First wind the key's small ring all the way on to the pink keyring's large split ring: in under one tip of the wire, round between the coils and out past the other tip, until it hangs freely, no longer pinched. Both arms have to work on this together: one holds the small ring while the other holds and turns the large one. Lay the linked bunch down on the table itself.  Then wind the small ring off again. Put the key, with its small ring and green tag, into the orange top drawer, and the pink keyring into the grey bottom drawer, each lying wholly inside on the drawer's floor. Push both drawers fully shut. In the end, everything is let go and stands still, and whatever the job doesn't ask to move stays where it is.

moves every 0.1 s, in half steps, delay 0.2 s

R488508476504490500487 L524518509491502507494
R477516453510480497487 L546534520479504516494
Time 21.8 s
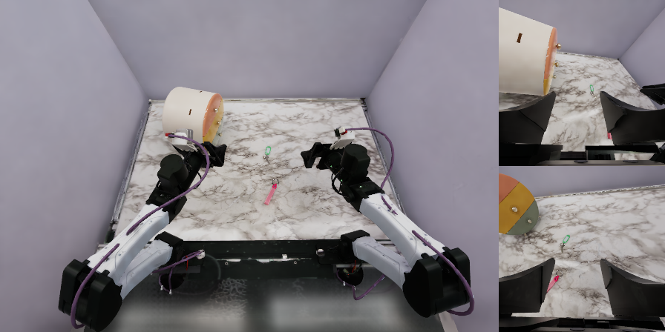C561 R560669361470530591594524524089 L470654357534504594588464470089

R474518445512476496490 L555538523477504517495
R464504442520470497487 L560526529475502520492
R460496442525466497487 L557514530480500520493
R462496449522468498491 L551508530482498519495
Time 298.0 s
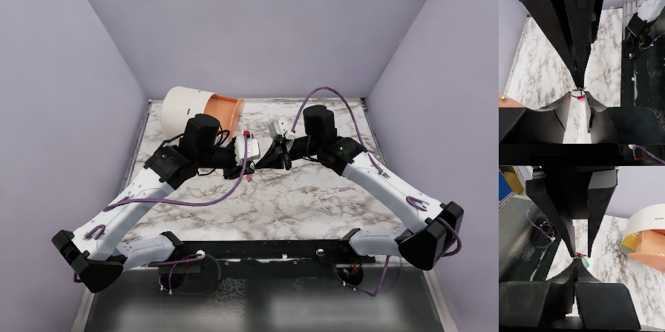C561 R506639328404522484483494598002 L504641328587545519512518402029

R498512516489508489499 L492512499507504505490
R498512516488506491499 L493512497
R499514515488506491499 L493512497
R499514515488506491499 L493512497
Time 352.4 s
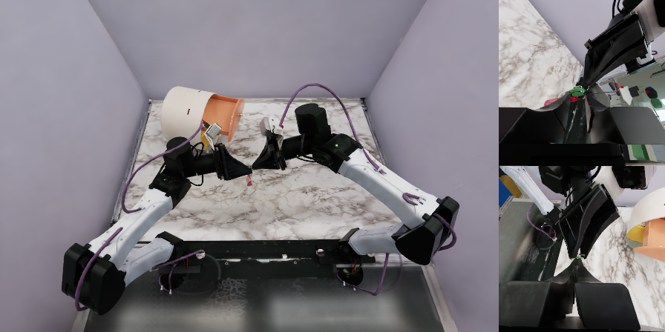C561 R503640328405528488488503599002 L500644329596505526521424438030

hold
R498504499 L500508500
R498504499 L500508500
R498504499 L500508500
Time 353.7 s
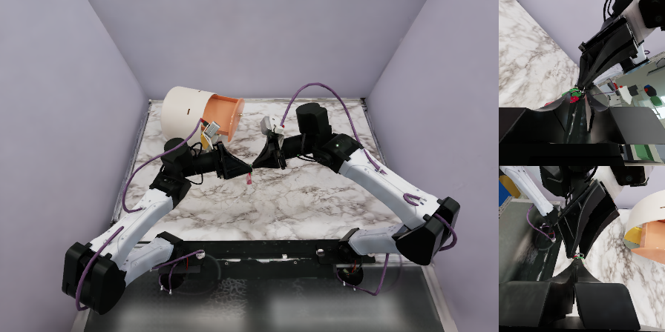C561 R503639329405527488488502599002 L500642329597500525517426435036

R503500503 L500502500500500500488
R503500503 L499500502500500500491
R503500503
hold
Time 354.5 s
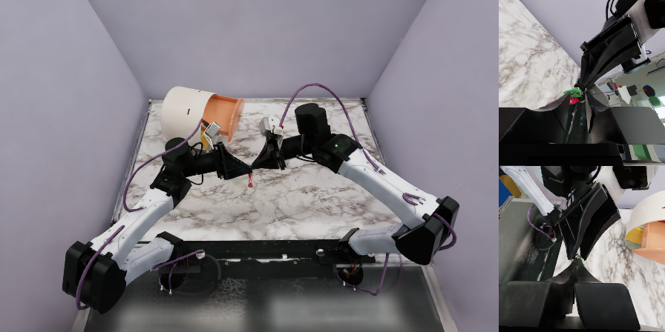C561 R502639328405528488488502599002 L500642329597502525518425436032

L486498497515500499508
L485498494528498500514
L486494491540500500509
L492486488553500501506
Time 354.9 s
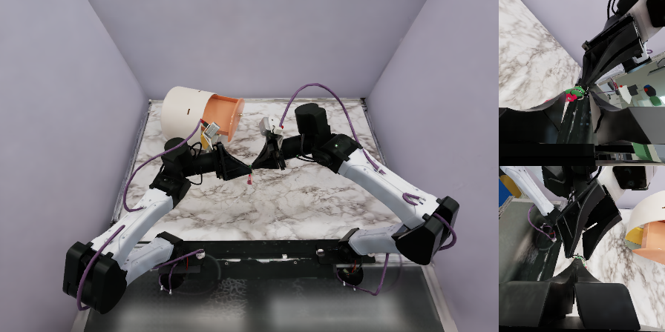C561 R502639328405528488488502599002 L499644329597502525518425436049

L495482492561500502500
L498486493564498501500
L500488494564498501500
L502488494564496501500
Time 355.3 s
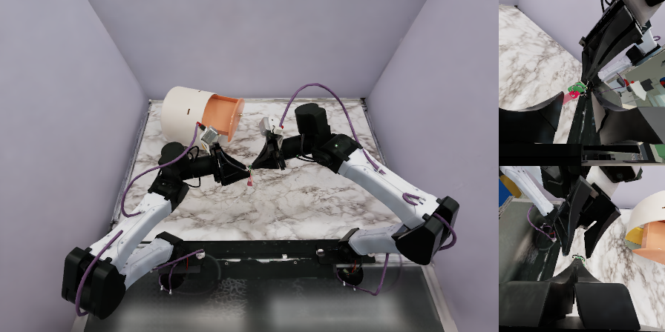C561 R502639328405528488488502599002 L498644328597499525519439423056

L504484495566496501500
L504482495566496501500
L503482499566494501500
L503484499564492501500
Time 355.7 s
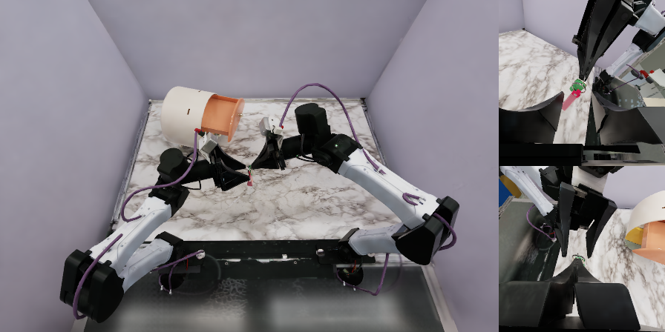C561 R502639328405528488488502599002 L498645327597495523519461410056

L503484499564490501500
L503484499564490501500
L500484500564488501500
L499484502563488498500
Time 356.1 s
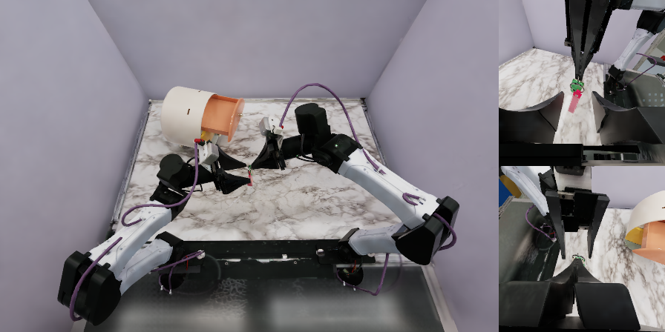C561 R502639328405528488488502599002 L499646326597491522520487403056

L499484502563486498500
L501482503563486498500
L502480501563486498500
L500478500563484498500
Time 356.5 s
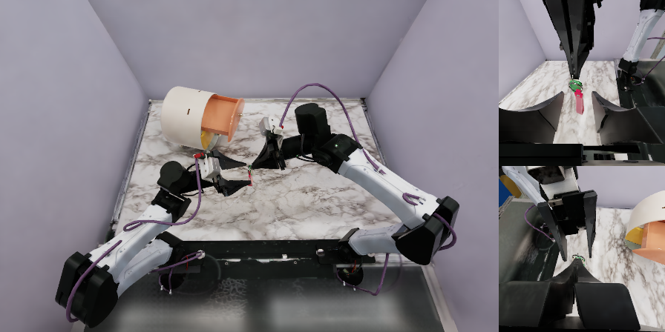C561 R502639328405528488488502599002 L499647326597488521522513403056

L499480502561484497500
L497480503546486496500
L496478505532488495500
L496480505519490494500
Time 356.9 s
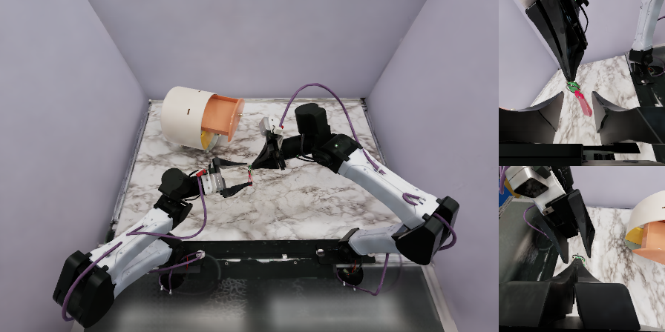C561 R502639328405528488488502599002 L500647325597484520525538411056

L497482503510492495500
L497486501507494494500
L497486501504496495500
L497490501504496495500
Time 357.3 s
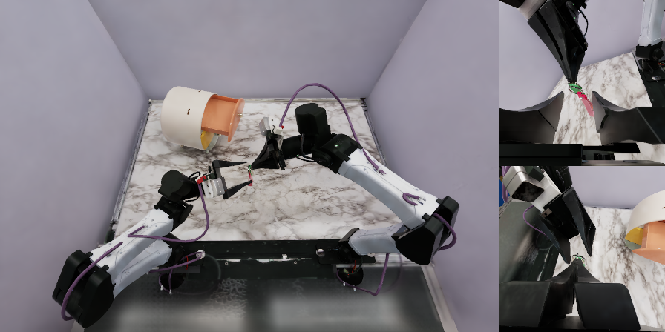C561 R502639328405528488488502599002 L500646325596482521527546415056

L499494502
L500496500
hold
hold
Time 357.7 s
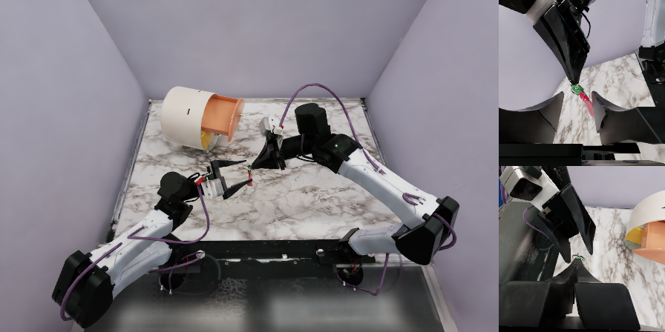C561 R502639328405528488488502599002 L499645326595479522530547417056

hold
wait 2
L500502500497516501500
L502502501497530501500
L504504500497542501500
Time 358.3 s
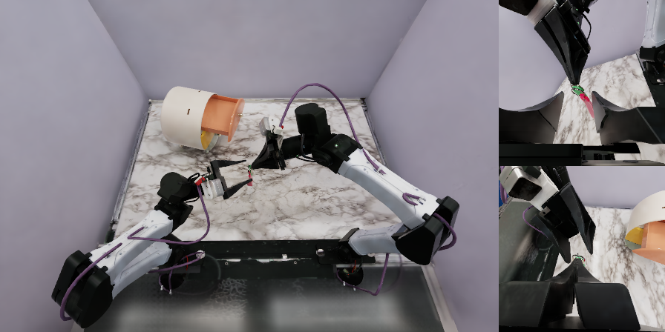C561 R502639328405528488488502599002 L499644326595479522530547417056

L507498494498552499500
L511482483503544497500
L512458475510532495500
L508452473515520495490
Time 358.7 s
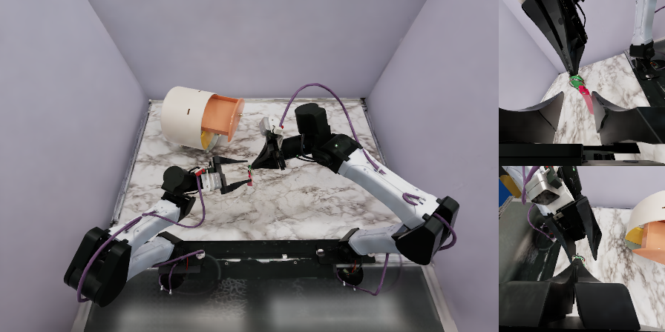C561 R502639328405528488488502599002 L500650329598481510517542411056

L506462485510512497490
L504474491504508500483
L504480495502508501489
L504480495500506500493
